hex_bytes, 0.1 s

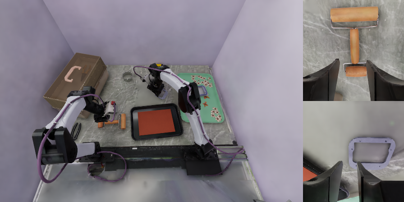R 67 818 541, -16 98 8, 48 0 88, 28. L -253 750 324, 53 85 3, 8 -2 -100, 46. Camera 862, 2 86 50, 100 -2 0

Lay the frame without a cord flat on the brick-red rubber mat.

8067FF801800800800AF88008008008007F48007F8
